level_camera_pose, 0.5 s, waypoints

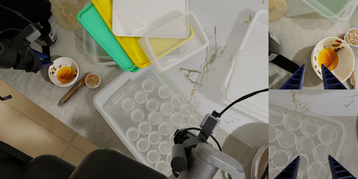R 183 974 78, 15 91 40, 85 8 -51, 53. L -290 990 340, 56 80 22, 61 -22 -76, 33. Camera 1065, 0 97 23, 100 0 0
R546744269515591540585508449053 L428747335556580522561478424033

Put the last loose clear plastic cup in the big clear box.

R562744253538590521543503410054 L428748335556580521561477424032
